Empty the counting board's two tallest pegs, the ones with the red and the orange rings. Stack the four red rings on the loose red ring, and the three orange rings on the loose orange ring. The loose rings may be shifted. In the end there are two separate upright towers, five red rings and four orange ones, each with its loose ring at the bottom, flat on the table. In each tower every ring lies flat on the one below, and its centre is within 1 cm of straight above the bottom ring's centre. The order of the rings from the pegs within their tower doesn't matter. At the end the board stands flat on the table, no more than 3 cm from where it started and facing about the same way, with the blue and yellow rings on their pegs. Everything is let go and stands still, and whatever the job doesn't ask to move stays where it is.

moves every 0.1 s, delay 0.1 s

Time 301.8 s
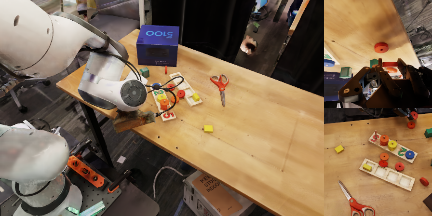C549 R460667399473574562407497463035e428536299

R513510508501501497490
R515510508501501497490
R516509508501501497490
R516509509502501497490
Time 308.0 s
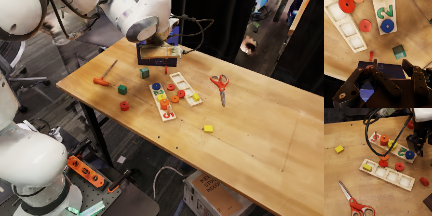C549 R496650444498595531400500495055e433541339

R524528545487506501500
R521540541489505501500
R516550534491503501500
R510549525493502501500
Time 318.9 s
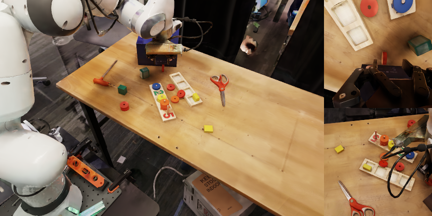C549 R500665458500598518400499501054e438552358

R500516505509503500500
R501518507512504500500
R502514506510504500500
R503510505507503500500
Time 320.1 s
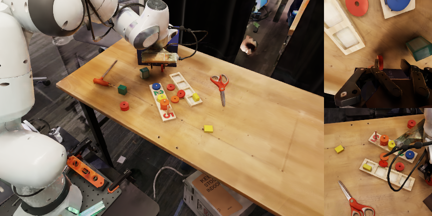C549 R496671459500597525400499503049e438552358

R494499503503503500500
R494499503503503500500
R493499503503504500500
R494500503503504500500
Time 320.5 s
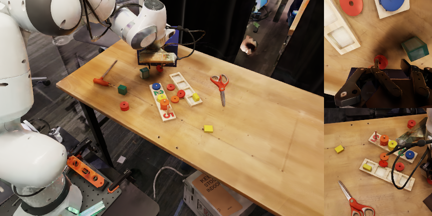C549 R493670459500597526400500502049e437551357

R496500503503504500500
R498500503503504500500
R501500503503504500500
R501500504503504500500
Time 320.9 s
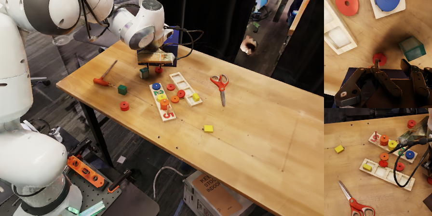C549 R492670459500597526400500501049e436551357

R501500504503504500500
R500500503502504501500
R500500502501503501500
hold
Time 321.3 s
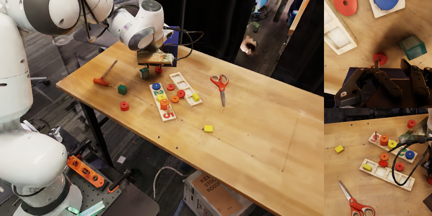C549 R492670459501596528400499505049e436550357

hold
hold
hold
R506500502498499500510
R512500503496499500510
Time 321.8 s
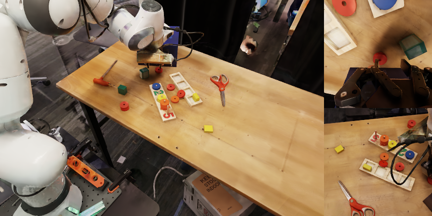C549 R492670459501596528400499506051e436551357

R516501504496499500508
R519503505496499500500
R517509504496499500500
R513514503496499500500
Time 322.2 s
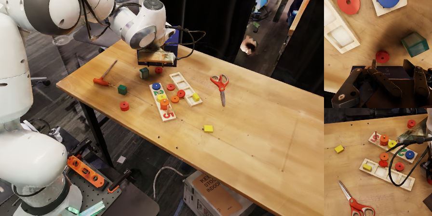C549 R495669460501596528400499506059e437551357

R510517502496498500500
R509517503497498500500
R509515503497498500500
R509514504
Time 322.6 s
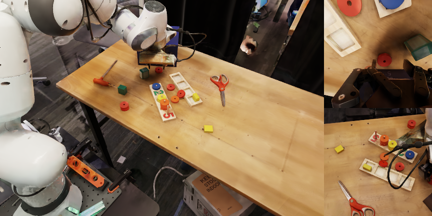C549 R495673459501597526400499507059e438552359

R509514505
R509512505
R508509506
R508507506
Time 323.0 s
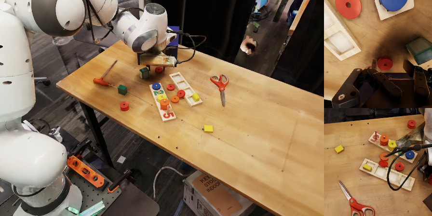C549 R495675459500597525400499507059e438553360

R508506507
R508505506
R508505506
R508505505
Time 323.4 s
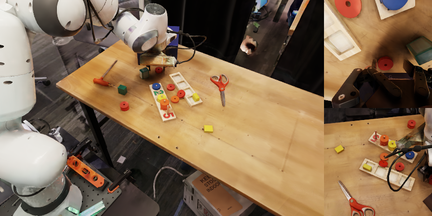C549 R496675460500597525400499507059e438554360

R506504503
R503503501
hold
R499499499
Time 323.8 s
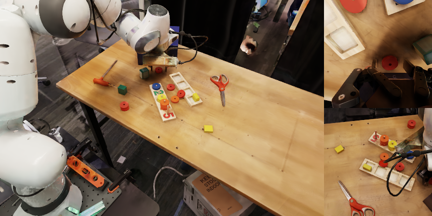C549 R498677461501597525400499506059e440555362

R498498498
R498498497
R498498497
R499498497
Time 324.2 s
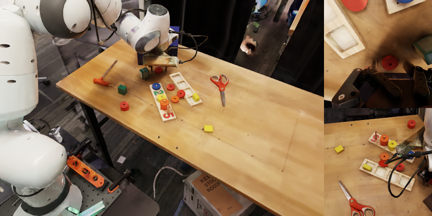C549 R497677461501597525400499505059e440556362

R499498498
R499498498
R499498498
R499498499
R499498499500501500460
R499498498500501500460
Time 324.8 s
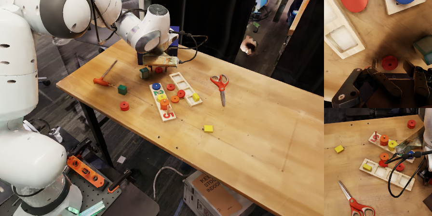C549 R497677461500597525400499505056e440555362

R499499498500501500460
R499500498500501500460
R499501498500501500461
R499501498500501500465
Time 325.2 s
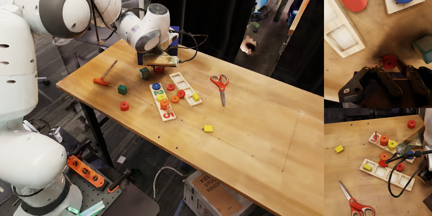C549 R497676461500597525400499505035e440555362

R499501498500501500465
R499501498500501500465
R499501498
hold
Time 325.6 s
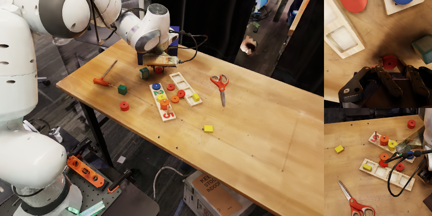C549 R497676461500597525400499505035e440555361

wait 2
R501497501
R501493501
R501486501
R501479501
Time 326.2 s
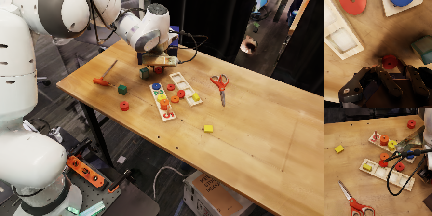C549 R497675461500597525400499506035e439554361

R500466500
R499455500
R497449497499504500490
R495448494500508501490
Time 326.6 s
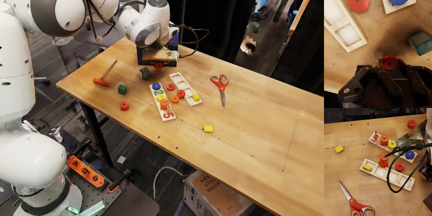C549 R498666460501597525400500507035e438551357

R487460482500510501490
R480473470499510501490
R478485466499508501490
R475492462499508500490
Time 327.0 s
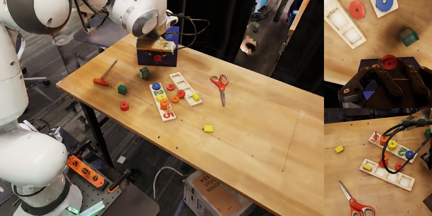C549 R494656455503597524401499517035e434545349

R475494460500508500490
R474495458501508499490
R473495457502508499490
R473494456502508499490
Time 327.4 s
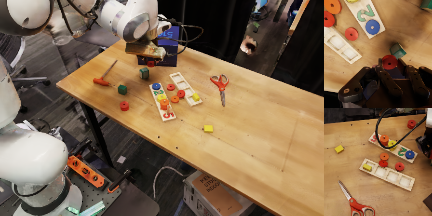C549 R487656443504597522403499525035e430540338

R472494456502509499490
R473493457503509499490
R473493457503509499490
R473493458503508499490
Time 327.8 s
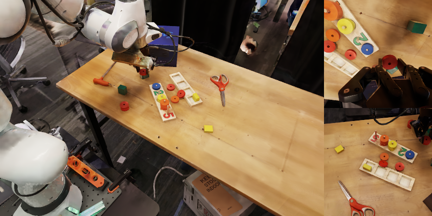C549 R480656430507598521406499534035e427536326

R473492458503508499490
R473492459503509499490
R474492459503509499490
R476496459503509499490
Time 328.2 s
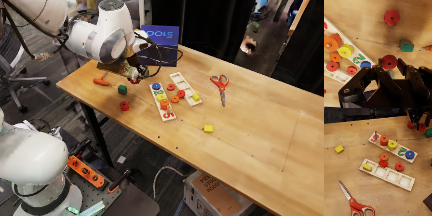C549 R471656417508598520409499542035e423535313

R478500459503509499490
R481502462504509498490
R486510471504508498490
R491514481503507498490
